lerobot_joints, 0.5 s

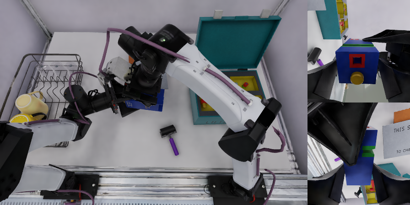R joints 49 120 130 -84 -10 -31, 265 22 214, 4 33 -94, 99 -14 -1, 56. L joints -18 88 24 63 51 -90, 262 58 190, 37 -93 -1, 2 0 100, 86. Camera -1 0 728, 43 0 -90, 1 -100 0
{"right_j1.pos": 48.9, "right_j2.pos": 119.8, "right_j3.pos": 130.0, "right_j4.pos": -84.4, "right_j5.pos": -10.4, "right_j6.pos": -31.5, "right_grip.pos": 65, "left_j1.pos": -17.7, "left_j2.pos": 88.1, "left_j3.pos": 23.5, "left_j4.pos": 63.4, "left_j5.pos": 50.8, "left_j6.pos": -89.6, "left_grip.pos": 99}

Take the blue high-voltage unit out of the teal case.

{"right_j1.pos": 48.9, "right_j2.pos": 119.8, "right_j3.pos": 130.0, "right_j4.pos": -84.2, "right_j5.pos": -10.4, "right_j6.pos": -31.5, "right_grip.pos": 46, "left_j1.pos": -17.7, "left_j2.pos": 88.1, "left_j3.pos": 23.5, "left_j4.pos": 63.4, "left_j5.pos": 50.8, "left_j6.pos": -89.6, "left_grip.pos": 46}
